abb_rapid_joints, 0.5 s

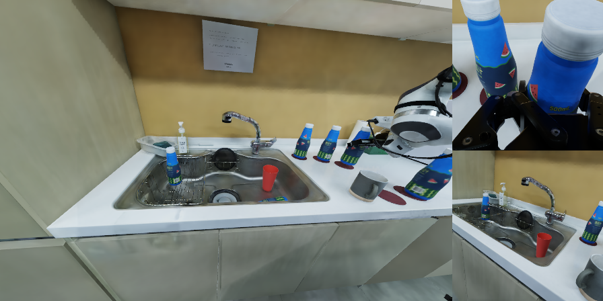R joints -30 30 -5 -100 101 154 64, 681 -419 137, 85 -8 -52, -10 -100 0, 64. Camera 122 382 379, 89 -13 -43, -12 -99 5
MoveAbsJ [-29.7,30.1,-4.8,-100.3,101.1,154.4,63.6], vmax, fine, tool0;
g_MoveTo 63.5;

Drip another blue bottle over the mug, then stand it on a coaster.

MoveAbsJ [-29.5,33.6,-4.6,-97.7,103.9,154.4,60.4], vmax, fine, tool0;
g_MoveTo 23.7;
